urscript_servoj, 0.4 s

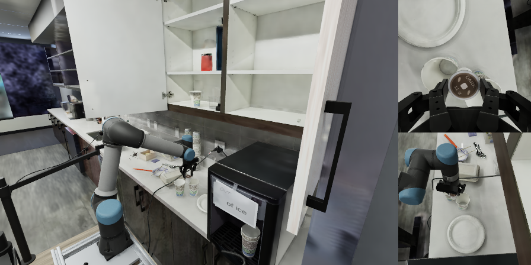R joints -188 -74 102 -118 -90 98, 574 54 188, 0 0 -100, -96 27 0, 47. Camera -248 -848 890, 69 66 -29, 69 -72 0
servoj([-3.2805, -1.2975, 1.7860, -2.0617, -1.5724, 1.7048])
rq_move(115)

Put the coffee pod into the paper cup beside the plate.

servoj([-3.2758, -1.1958, 1.6527, -2.0298, -1.5715, 1.3892])
rq_move(117)
